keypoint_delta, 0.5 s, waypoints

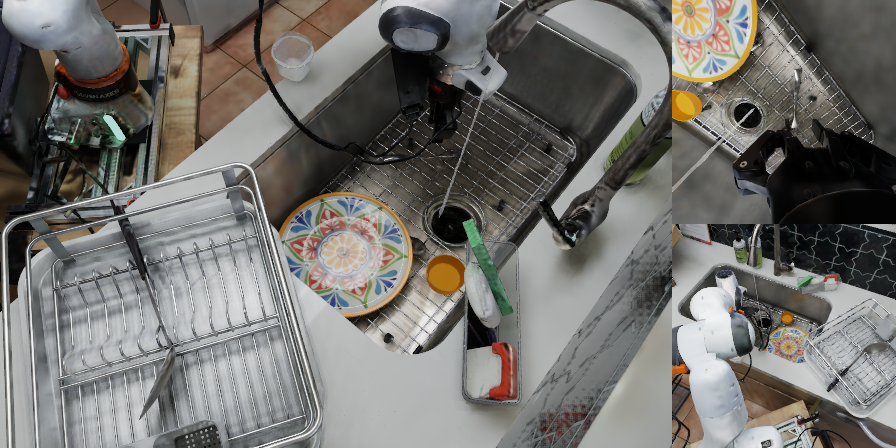R 202 892 684, -2 100 -1, -6 1 100, 44. Camera 777, 0 88 47, 100 -1 0

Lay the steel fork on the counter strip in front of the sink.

R513515492503501507502499498
